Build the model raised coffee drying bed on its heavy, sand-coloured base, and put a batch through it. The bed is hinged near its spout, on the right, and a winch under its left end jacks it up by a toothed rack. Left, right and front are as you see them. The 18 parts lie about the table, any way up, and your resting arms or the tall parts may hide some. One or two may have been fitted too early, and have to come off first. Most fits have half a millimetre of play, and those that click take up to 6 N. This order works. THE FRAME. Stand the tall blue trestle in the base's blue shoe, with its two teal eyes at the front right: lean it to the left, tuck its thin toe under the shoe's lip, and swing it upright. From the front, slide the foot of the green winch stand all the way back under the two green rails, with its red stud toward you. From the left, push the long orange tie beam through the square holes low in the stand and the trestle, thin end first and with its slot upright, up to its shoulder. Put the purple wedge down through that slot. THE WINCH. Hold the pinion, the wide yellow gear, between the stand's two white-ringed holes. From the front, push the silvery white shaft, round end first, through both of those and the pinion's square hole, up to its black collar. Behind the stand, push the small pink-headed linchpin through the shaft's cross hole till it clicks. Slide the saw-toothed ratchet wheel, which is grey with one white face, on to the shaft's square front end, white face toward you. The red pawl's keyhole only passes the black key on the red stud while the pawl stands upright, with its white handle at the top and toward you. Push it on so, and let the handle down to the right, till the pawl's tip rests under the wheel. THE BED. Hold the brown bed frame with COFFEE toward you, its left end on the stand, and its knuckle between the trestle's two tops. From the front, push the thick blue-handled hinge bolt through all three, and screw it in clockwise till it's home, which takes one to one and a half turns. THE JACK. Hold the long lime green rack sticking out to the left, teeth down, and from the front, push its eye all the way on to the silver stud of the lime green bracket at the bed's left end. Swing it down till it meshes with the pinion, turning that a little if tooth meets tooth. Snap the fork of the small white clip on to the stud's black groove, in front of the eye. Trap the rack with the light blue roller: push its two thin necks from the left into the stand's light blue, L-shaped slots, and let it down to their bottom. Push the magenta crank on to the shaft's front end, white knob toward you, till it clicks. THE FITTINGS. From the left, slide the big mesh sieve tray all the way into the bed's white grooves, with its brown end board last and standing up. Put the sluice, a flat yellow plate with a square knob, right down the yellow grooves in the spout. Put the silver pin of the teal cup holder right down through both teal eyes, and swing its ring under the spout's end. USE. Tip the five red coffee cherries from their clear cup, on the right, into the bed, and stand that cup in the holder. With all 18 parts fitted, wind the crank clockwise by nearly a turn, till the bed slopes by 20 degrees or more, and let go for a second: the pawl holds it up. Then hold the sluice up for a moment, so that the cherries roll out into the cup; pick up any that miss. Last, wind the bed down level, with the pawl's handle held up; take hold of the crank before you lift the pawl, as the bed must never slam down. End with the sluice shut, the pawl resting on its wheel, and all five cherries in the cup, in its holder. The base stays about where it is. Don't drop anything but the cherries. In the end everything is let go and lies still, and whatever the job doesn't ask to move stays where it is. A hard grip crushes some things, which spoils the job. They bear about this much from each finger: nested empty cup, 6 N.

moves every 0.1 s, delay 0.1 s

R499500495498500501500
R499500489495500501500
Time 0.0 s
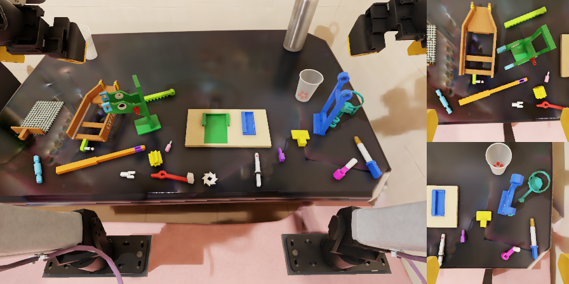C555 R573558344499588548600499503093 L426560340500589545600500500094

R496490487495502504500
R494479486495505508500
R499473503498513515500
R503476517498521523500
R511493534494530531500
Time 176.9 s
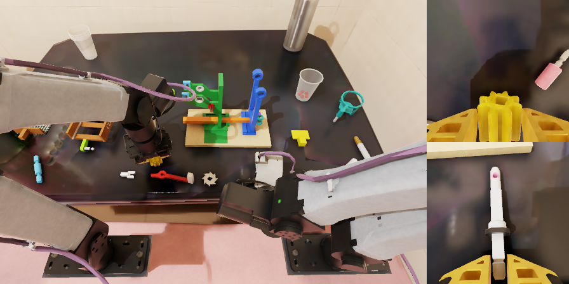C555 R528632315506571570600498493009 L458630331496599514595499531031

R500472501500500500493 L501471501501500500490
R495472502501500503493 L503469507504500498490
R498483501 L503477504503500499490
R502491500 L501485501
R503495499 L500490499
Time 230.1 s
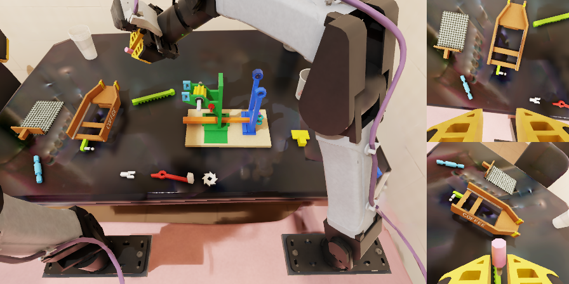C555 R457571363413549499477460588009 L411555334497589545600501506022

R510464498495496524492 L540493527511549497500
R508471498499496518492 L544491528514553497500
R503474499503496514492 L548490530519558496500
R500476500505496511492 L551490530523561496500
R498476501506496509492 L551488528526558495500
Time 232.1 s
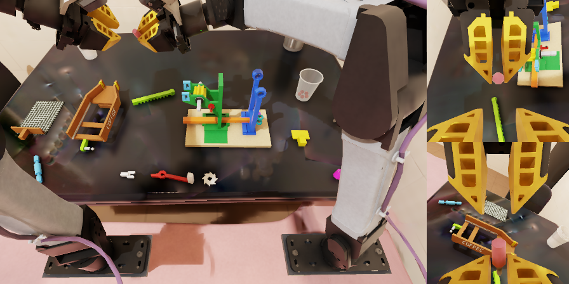C555 R460563362404529494483460590009 L452558359572558538516539409022

R500502501 L509490499502502493500
L509490499502502493500
R500502501 L508491498501502494500
R500502501 L506493498501501496500
L504495498
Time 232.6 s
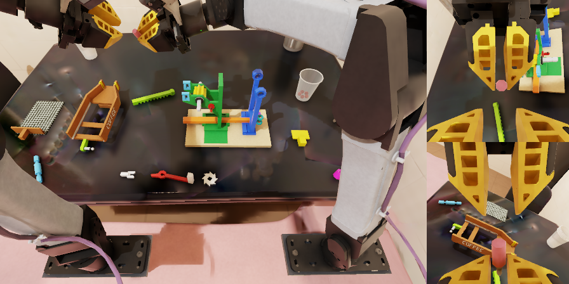C555 R460563362404529494483460590009 L453557359575554538517539410022

L502497499
L501498499
hold
hold
hold
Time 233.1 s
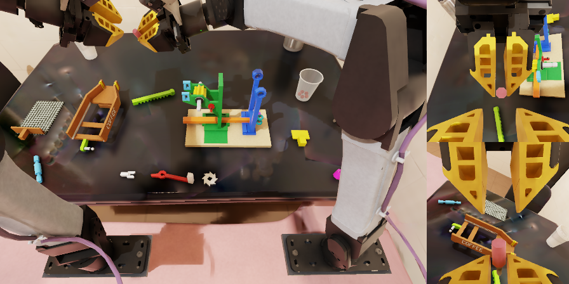C555 R460563362404529495483460590009 L454556359576553538517540410022

hold
L501500505502500499500
L504499510505500498500
L508504509504501497500
L512509508502501497500
L513509505500501498500
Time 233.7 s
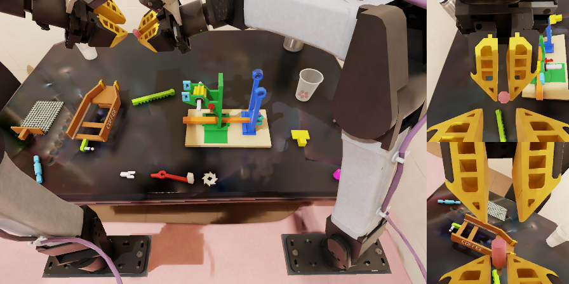C555 R460563362404529495483460590009 L456558361578550538517541410022

L513508503500501499500
L507502503
L502500503
L499498503
L498499502
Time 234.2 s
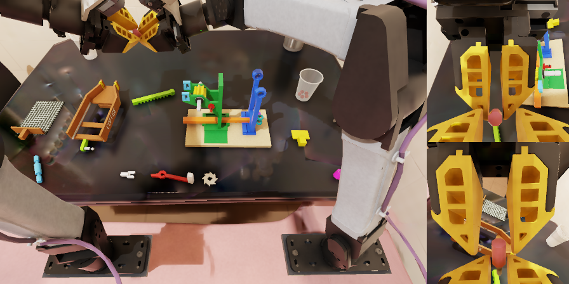C555 R460563362404529495483460590009 L460560361579550536517540410022

L498500502
L498500502
L499500501
hold
hold
hold
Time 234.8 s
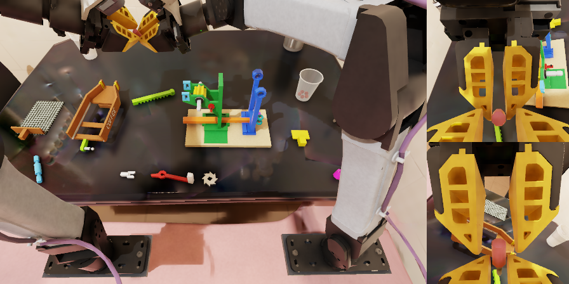C555 R460563362404529495483460590009 L460560361579549537517540410022

L499501501500500500479
L499501500500500500479
L499501500500500500492
L499501500500500500492
L499501500500500500492
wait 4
R500500500500500500514
R500500500500500500512
